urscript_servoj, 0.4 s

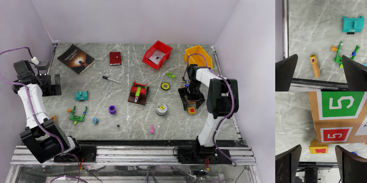R joints 2 110 71 -59 2 -7, 268 -307 23, -13 -3 -99, 16 -99 1, 70. L joints 31 73 65 -50 13 22, 264 432 169, 56 6 -82, 11 -99 0, 90. Camera -200 28 953, 52 -3 -85, 0 -100 3
servoj([0.0305, 1.9113, 1.2378, -1.0374, 0.0330, -0.1245]) # right
rq_move(60) # right
servoj([0.5474, 1.2663, 1.1288, -0.8770, 0.2315, 0.3754]) # left
rq_move(5) # left

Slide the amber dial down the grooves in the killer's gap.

servoj([0.0272, 1.9095, 1.2213, -1.0266, 0.0307, -0.1308]) # right
rq_move(71) # right
rq_move(3) # left
